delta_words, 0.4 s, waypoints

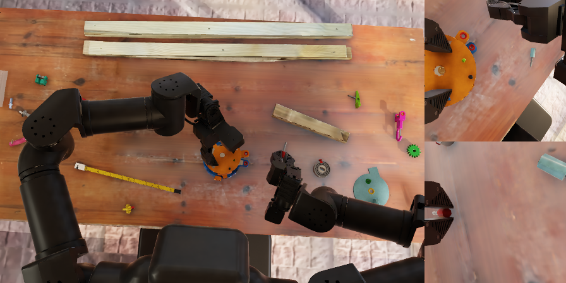R 226 1103 205, 18 83 52, -95 0 32, 14. L 32 1024 194, 24 92 -30, -78 0 -63, 56. Camera 1122, 0 97 23, 100 0 0

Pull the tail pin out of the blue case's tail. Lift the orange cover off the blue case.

R left 1 down 1 tipaway 0 open 16 L right 1 up 1 away 1 tipaway 0 close 40
